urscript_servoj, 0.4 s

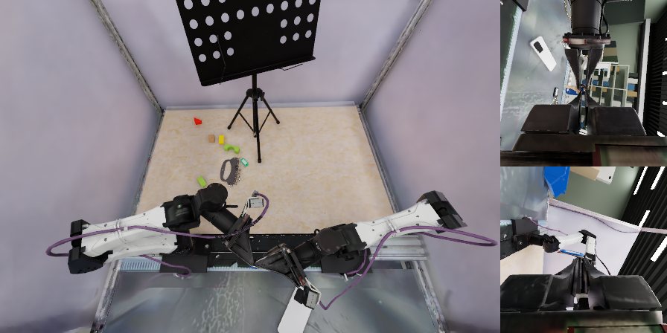R joints 103 45 19 24 -14 -107, -79 11 257, -46 89 -3, -26 -10 96, 13. L joints -70 48 39 -16 53 -63, -63 41 266, -56 -79 -25, -24 -13 96, 3. Camera -111 19 860, 48 3 -87, 0 -100 -4
servoj([1.7953, 0.7843, 0.3232, 0.4129, -0.2476, -1.8716]) # right
rq_move(217) # right
servoj([-1.2210, 0.8398, 0.6886, -0.2765, 0.9234, -1.1033]) # left
rq_move(245) # left

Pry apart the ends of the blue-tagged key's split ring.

servoj([1.8013, 0.7799, 0.3275, 0.4058, -0.2390, -1.8739]) # right
rq_move(220) # right
rq_move(255) # left
